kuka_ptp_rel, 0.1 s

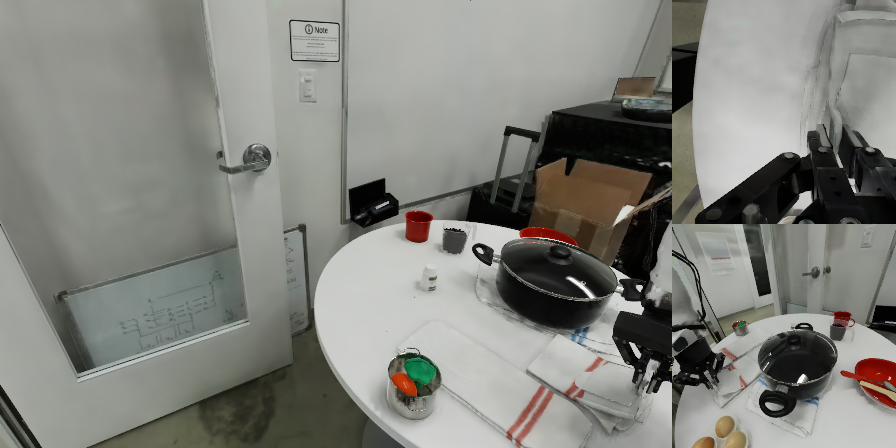R joints 7 50 -3 -145 -5 189 92, 339 15 53, -9 -3 -100, 99 11 -9, 9. Camera 329 709 587, 72 -52 -46, -59 -81 1

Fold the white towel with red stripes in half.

PTP_REL {A1 -0.18, A2 0.63, A3 0.10, A4 0.34, A5 0.08, A6 0.27, A7 0.03}
GRIP(0.0)
